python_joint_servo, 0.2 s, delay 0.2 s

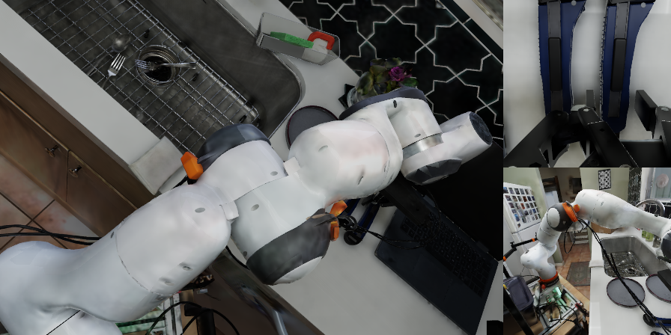R joints -58 40 -20 -74 10 105 -33, 668 211 22, -10 -10 -99, -72 70 0, 44. Camera 1 0 856, 40 29 -87, 92 -12 38
arm.servo_j([-1.005, 0.691, -0.341, -1.292, 0.170, 1.831, -0.578])
arm.gripper.move(0.044)

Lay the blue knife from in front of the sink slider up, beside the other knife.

arm.servo_j([-1.004, 0.675, -0.342, -1.300, 0.168, 1.824, -0.579])
